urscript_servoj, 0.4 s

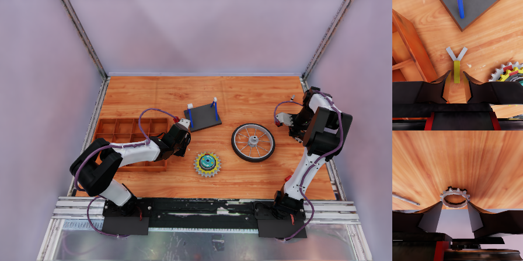R joints -20 117 85 -59 0 -106, 351 -466 29, -2 1 -100, 100 -6 -2, 69. L joints -42 87 38 -4 -15 -17, 268 107 25, 60 -20 -77, -33 -95 -1, 34. Camera -181 8 936, 51 3 -86, 2 -100 -2
servoj([-0.3413, 2.0383, 1.4872, -1.0327, 0.0029, -1.8517]) # right
rq_move(57) # right
servoj([-0.7302, 1.5190, 0.6706, -0.0681, -0.2614, -0.3029]) # left
rq_move(156) # left

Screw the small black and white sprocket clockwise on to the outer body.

servoj([-0.3043, 1.9524, 1.6136, -1.2440, 0.0006, -1.8016]) # right
rq_move(174) # right
servoj([-0.8272, 1.3612, 0.7976, -0.3225, -0.3703, -0.3866]) # left
rq_move(134) # left
